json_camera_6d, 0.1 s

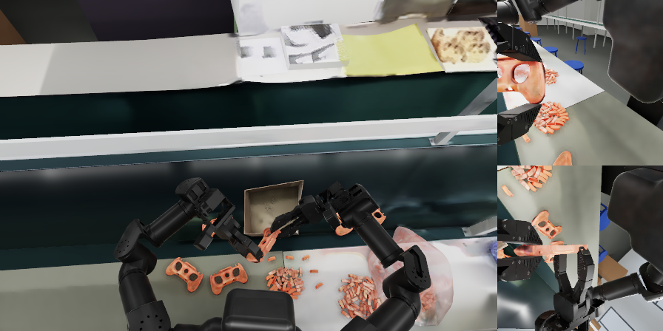R 93 229 1054, -80 56 20, -60 -76 -25, 18. L 21 307 1024, 65 72 23, -49 17 85, 68. Camera 1287, 1 -46 -89
{"right": {"position": [0.093, 0.229, 1.054], "rotation": [-0.014, 0.325, -0.946, -0.595, -0.763, -0.253], "gripper": 0.018}, "left": {"position": [0.021, 0.307, 1.024], "rotation": [-0.575, 0.672, -0.467, -0.492, 0.172, 0.853], "gripper": 0.068}}

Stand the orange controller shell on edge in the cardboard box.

{"right": {"position": [0.093, 0.229, 1.054], "rotation": [-0.015, 0.326, -0.945, -0.596, -0.762, -0.254], "gripper": 0.000}, "left": {"position": [0.021, 0.307, 1.024], "rotation": [-0.574, 0.672, -0.468, -0.494, 0.172, 0.853], "gripper": 0.054}}
